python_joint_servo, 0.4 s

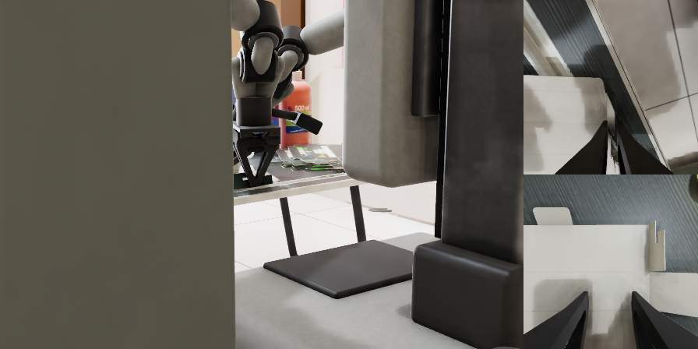R joints -41 27 -59 -77 22 32 -29, 509 -41 17, 22 47 -86, 92 -39 2, 35. L joints -60 11 -92 -87 2 47 -46, 370 -33 20, 0 -1 -100, -92 38 -1, 8. Camera -611 626 247, 81 -56 -18, -57 -82 0
right.servo_j([-0.711, 0.479, -1.034, -1.349, 0.388, 0.557, -0.509])
right.gripper.move(0.035)
left.servo_j([-1.042, 0.198, -1.613, -1.526, 0.040, 0.813, -0.811])
left.gripper.move(0.008)

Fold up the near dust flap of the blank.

right.servo_j([-0.710, 0.474, -1.040, -1.344, 0.388, 0.570, -0.515])
right.gripper.move(0.036)
left.servo_j([-1.055, 0.185, -1.608, -1.504, 0.045, 0.802, -0.842])
left.gripper.move(0.000)
